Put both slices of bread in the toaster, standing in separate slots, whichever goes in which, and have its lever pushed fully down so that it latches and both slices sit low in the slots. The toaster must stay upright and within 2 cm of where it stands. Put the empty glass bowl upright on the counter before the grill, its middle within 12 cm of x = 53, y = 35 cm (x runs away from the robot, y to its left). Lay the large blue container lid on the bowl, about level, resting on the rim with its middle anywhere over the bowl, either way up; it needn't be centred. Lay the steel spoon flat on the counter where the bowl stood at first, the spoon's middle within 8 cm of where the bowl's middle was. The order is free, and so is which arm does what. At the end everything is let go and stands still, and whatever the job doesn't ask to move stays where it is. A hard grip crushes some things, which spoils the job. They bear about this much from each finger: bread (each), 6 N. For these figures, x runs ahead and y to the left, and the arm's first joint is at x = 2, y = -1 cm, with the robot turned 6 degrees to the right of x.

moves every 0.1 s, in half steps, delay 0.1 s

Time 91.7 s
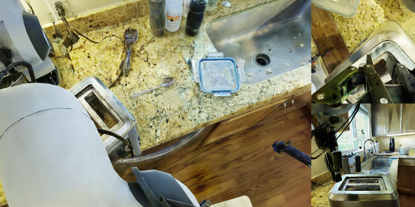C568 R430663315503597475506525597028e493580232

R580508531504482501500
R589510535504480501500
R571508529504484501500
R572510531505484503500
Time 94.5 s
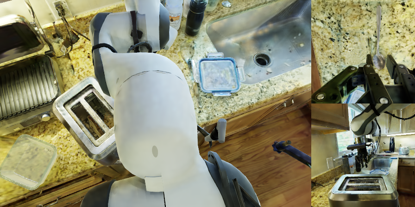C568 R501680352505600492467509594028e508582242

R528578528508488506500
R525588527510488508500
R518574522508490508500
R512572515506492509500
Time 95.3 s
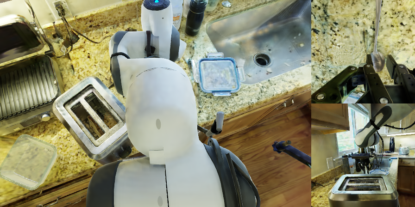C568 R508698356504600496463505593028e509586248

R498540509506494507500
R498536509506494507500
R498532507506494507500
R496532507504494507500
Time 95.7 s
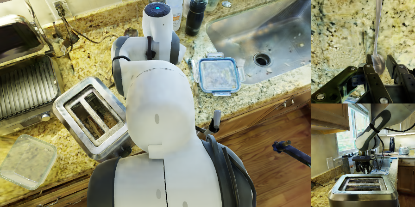C568 R508702357503600497462504593028e509587249

R496532507504496507500
R496530507504496507500
R496524507506496507500
R498520507506494507500
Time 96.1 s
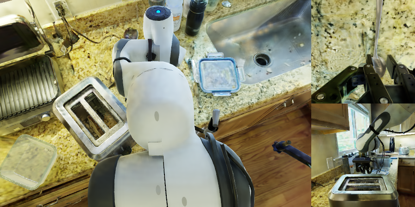C568 R508705357503600497462504593028e509588250

R498514507504494507500
R497512505503494505500
R498512507503496505500
R495512505503496505500
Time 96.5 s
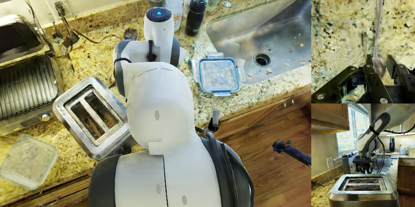C568 R508706357502600498462503592028e509588250

R497510505503496505500
R499508502
R500504502
hold
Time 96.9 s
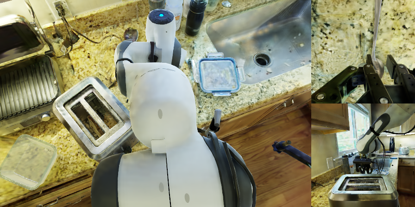C568 R508707358500600499460501592028e509588251

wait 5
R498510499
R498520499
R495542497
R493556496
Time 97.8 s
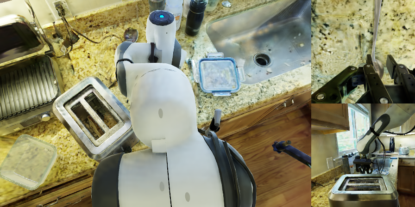C568 R507708358499600500460500592028e509589251

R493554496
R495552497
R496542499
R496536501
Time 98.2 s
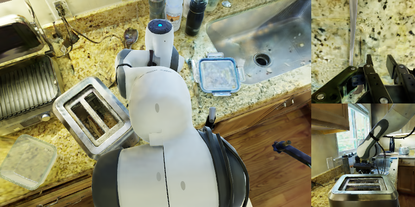C568 R507717357500600499460500592028e509592254

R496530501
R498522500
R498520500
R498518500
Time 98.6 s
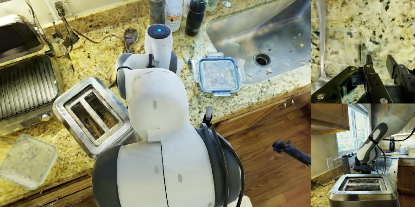C568 R506720357500600499460500592028e508593255

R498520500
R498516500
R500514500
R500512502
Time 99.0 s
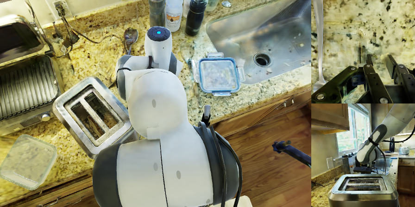C568 R506723357500600499460500592028e508594256

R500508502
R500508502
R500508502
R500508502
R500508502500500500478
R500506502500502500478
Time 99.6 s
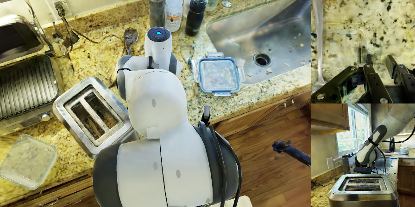C568 R506723357500600499460500592025e508594256

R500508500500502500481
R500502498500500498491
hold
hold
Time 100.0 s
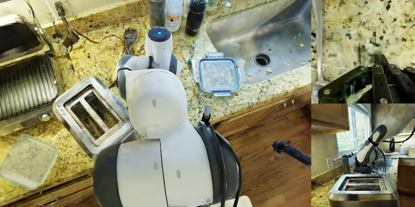C568 R506723357500600500460500592006e508594256

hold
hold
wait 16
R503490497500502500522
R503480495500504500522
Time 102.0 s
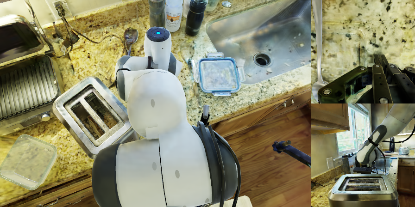C568 R506723357500600500460500592008e507594256

R510456483500506500519
R519434468498506500509
R534420446498506500500
R540414428498506500500
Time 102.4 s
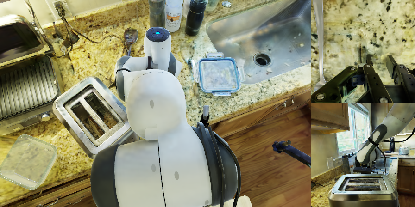C568 R507721355501600500462500592028e508592254

R540418420499506502500
R535434417499506502500
R530450424
R525462434
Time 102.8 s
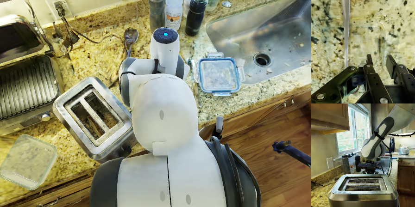C568 R512715348501600499464501593028e510586248

R522468447502504501500
R519470460
R515470469
R514472474
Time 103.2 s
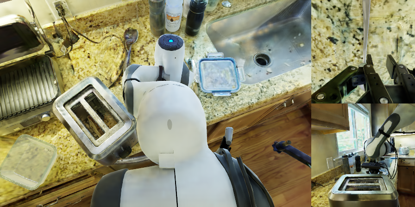C568 R515714340500600498466502594028e511582243

R513472476
R513474478
R513474478
R511472485
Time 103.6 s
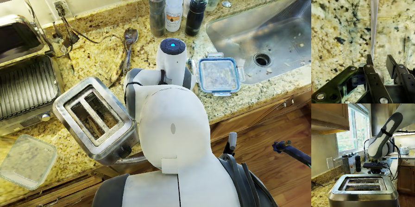C568 R516714338500600498466502594028e512581242

R508472490
R507472494
R505472497
R505472497
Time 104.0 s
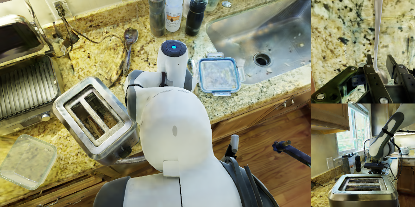C568 R516714336500600498466502594028e512580241

R505472497
R505474497
R505482497
R503490497
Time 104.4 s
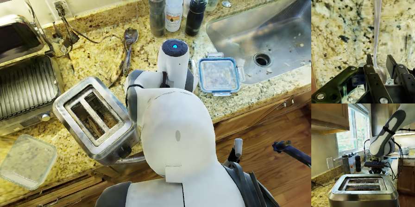C568 R517711336500600500466501594028e513579239

hold
R502504500
R502506501
R501506504
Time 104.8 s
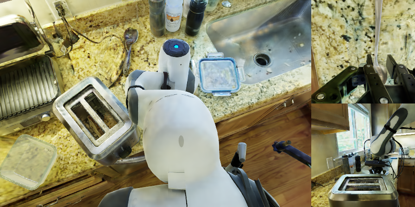C568 R517710335500600500466500594028e513578238

R501504504
R501504504
R501504504
R501504504
R499504504
R499504504
R499502504
R498502507
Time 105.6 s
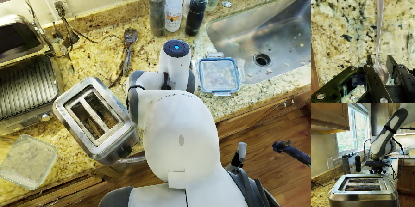C568 R517711335500600500466500594028e513578238

R500500506
R500498506
R499498504
hold
